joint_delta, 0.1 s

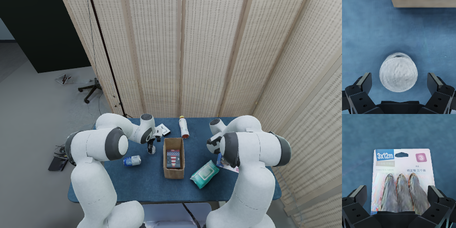R joints -1 18 -7 -132 -39 134 91, 465 -393 65, -20 -46 -87, -92 38 1, 84. L joints 22 22 -29 -130 20 148 21, 527 172 61, 0 0 -100, -100 -2 0, 77. Camera -126 15 1085, 70 1 -72, 2 -100 0

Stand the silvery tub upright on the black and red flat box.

R500500500500500500500501 L486519517505519516487501
